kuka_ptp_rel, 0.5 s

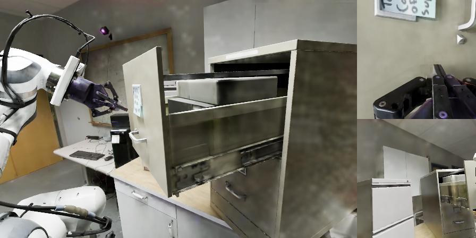R joints 48 -81 6 -141 -62 68 -33, 193 -118 601, 59 -64 -48, -44 25 -87, 0. Camera -179 -588 690, 80 55 -23, 55 -83 -5

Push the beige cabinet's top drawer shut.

PTP_REL {A1 0.23, A2 0.50, A3 -3.62, A4 -0.30, A5 -3.01, A6 2.18, A7 -0.18}
GRIP(0.2)
